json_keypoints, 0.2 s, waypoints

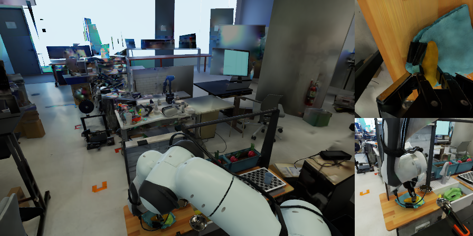R 572 166 44, -5 -18 -98, 99 -14 -3, 25. Camera -129 317 997, 85 -30 -43, -33 -94 0
{"arm": {"points": [578.3, 188.2, 161.4, 549.8, 169.6, 44.1, 594.1, 163.4, 42.9]}}

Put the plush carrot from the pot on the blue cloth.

{"arm": {"points": [585.7, 188.1, 160.0, 571.6, 169.4, 41.9, 591.6, 166.1, 41.7]}}
